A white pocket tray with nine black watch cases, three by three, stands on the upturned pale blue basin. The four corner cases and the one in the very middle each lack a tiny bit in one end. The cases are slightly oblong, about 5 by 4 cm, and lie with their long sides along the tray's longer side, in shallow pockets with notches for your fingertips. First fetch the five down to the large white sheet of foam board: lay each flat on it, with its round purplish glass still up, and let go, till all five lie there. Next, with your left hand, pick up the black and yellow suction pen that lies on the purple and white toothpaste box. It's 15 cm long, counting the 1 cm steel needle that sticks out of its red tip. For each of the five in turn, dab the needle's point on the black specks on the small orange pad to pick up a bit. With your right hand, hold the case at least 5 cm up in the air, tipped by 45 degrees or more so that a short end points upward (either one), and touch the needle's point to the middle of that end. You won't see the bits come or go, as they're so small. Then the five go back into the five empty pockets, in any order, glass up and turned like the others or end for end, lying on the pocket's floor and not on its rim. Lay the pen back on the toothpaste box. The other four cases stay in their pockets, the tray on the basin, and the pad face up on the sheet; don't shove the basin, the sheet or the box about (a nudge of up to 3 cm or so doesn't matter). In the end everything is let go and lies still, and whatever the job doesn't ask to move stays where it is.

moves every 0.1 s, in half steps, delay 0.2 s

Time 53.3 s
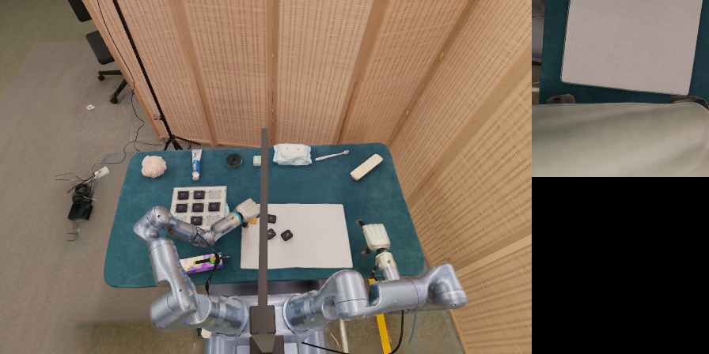C558 R592784357461589522487470595103e613698290 L479795382510599491570500571048e415697337

L443462527502480498500
L439468528502480500500
L439474528502480500500
L437484527500480498500
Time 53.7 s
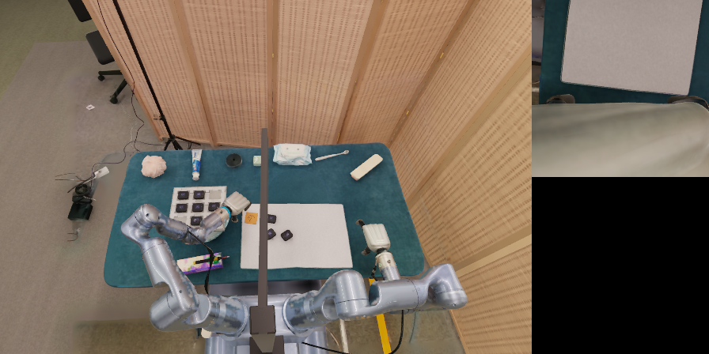C558 R592784357461589522487470595103e613698290 L467789387511599493560499580048e411690334

L435492527500482498500
L432494531502482500500
L434494533504482501500
L434494531502480500500
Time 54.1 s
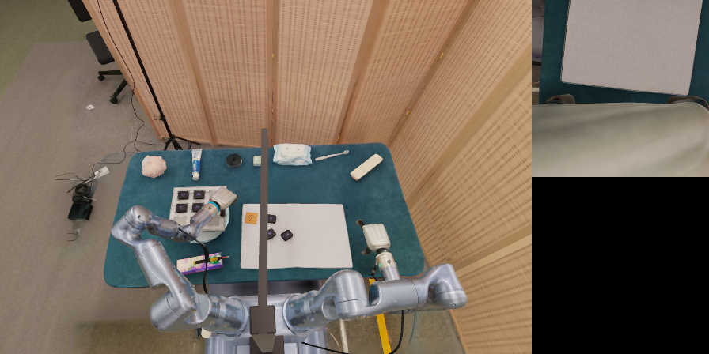C558 R592784357461589522487470595103e613698290 L454787391512599494549499587048e407687331

L434494531502480500500
L434494531502482500500
L432496531502482500500
L432496531502480500500
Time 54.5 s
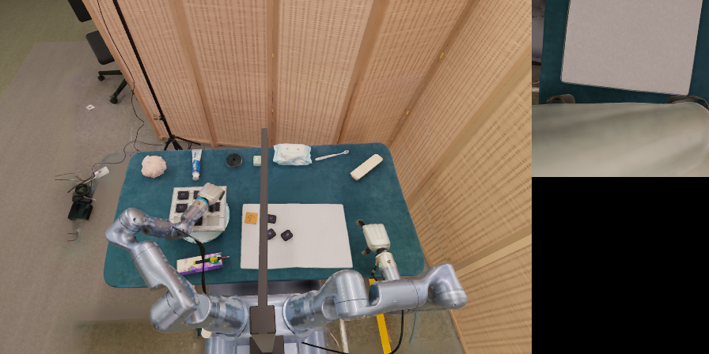C558 R592784357461589522487470595103e613698290 L440787397512599496537500593048e404687329

L434496531502480498500
L435496529502482498500
L433494529502482500500
L434494531502482500500
